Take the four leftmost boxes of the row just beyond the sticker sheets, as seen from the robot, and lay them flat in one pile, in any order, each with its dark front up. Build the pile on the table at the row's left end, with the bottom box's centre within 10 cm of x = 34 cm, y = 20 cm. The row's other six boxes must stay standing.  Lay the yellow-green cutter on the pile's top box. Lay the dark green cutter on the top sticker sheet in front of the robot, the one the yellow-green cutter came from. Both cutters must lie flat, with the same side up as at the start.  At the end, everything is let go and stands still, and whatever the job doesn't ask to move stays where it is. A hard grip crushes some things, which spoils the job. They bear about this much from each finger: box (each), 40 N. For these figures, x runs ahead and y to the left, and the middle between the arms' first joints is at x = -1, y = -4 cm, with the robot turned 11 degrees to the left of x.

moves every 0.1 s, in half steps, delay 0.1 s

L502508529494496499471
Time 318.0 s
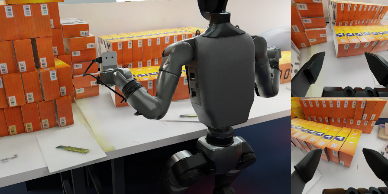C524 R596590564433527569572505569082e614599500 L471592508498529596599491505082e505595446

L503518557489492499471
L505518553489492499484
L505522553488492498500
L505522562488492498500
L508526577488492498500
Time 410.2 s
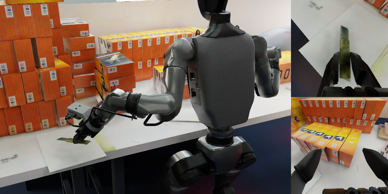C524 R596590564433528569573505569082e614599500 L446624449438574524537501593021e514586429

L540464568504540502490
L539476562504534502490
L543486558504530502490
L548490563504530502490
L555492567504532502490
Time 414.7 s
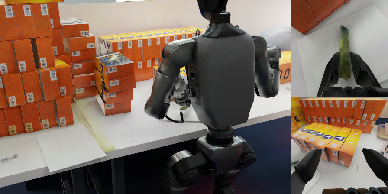C524 R596590564433528569573505569082e614599500 L542630522529574561590502456021e508601462

L512504507506502494490
L510506508505502496490
L510506508506502497490
L508502507505502498490
L510494508506502497490
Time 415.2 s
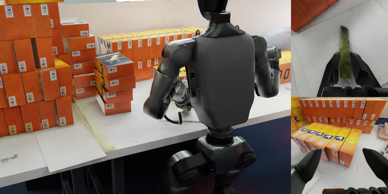C524 R596590564433528569573505569082e614599500 L543633522530574561589500455021e507601461

L510490508506502497490
L510488508506502497490
L508488507505502498490
L508490507
L508490507
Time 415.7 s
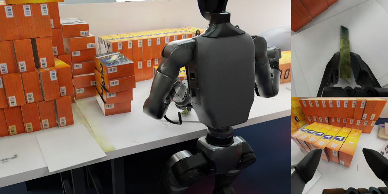C524 R596590564433528569573505569082e614599500 L543633522531573561589500455021e507601461

L506492506
L503494504
L501496503
hold
hold
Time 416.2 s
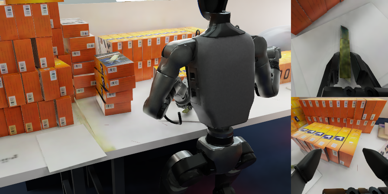C524 R596590564433528569573505569082e614599500 L544632523532572562589500454021e507601461

hold
hold
L500500500500500500536
L500500500500500500536
L500500500500500500527
L500500500500500500508
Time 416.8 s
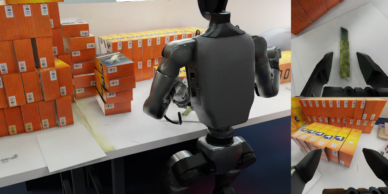C524 R596590564433528569573505569082e614599500 L544632523532572562589500454054e507601462

hold
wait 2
L500486500
L500472500
L476434498505500496500
L455406494508502493500
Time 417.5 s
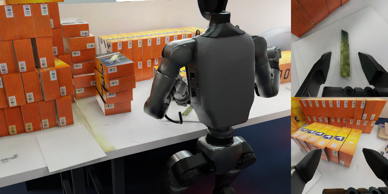C524 R596590564433528569573505569082e614599500 L543628523531571563589501454055e507601463

L439390491511500492500
L438390489510500494500
L461432488
L489466487500504496500
L498496492
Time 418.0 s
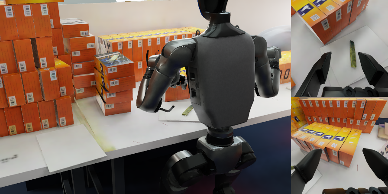C524 R596590564433528569573505569082e614599500 L533608523534565568589501454055e501599467

L497502496
L496502498
L497502501
L498502499
hold
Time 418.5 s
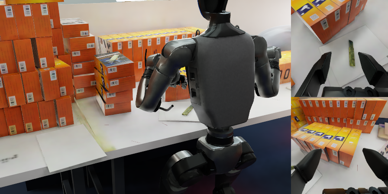C524 R596590564433528569573505569082e614599500 L533608522535565568589500454055e501598467

hold
hold
hold
hold
hold
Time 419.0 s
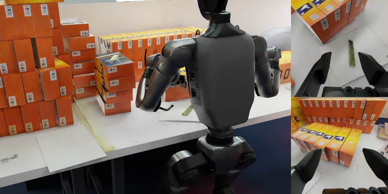C524 R596590564433528569573505569082e614599500 L533608522535565567589500454055e501598467

hold
hold
hold
hold
hold
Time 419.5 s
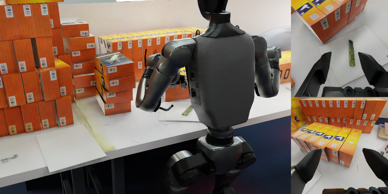C524 R596590564433528569573505569082e614599500 L533608522535565567589500454055e501598467

hold
hold
hold
hold
hold
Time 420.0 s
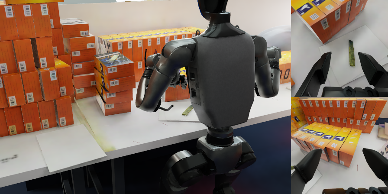C524 R596590564433528569573505569082e614599500 L532608522535565567589500454055e501598467

done
